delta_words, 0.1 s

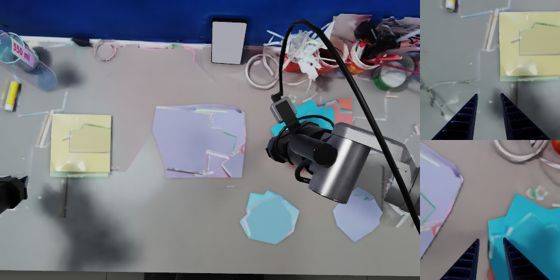R 198 811 87, -16 94 30, 88 0 48, 35. L -394 744 -15, 0 94 34, 100 0 0, 35. Camera 852, 3 100 9, 100 -3 0

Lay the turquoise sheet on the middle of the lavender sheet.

R right 2 down 14 near 2 ccw 1 open 1 L right 0 open 1
